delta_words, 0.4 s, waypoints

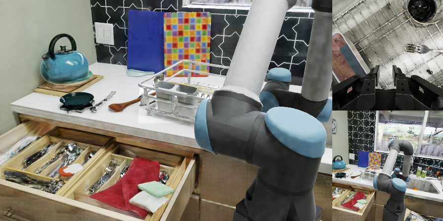R 415 617 1022, 9 99 14, 59 6 -80, 24. Camera 749, 0 43 90, 100 0 0

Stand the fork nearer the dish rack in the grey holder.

R right 60 down 8 near 44 tipnear 4 cw 48 tipright 9 open 6
